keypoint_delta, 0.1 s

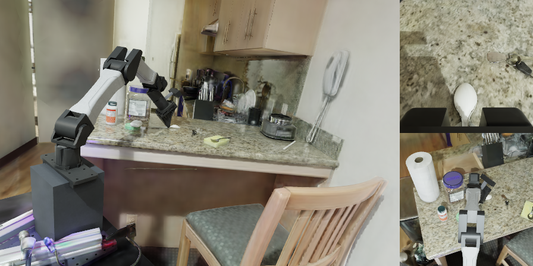R -114 338 1163, 60 73 32, 49 -1 -87, 8. Camera 351, 4 29 96, 99 -15 0

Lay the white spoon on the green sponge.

R499470498504500493497500507
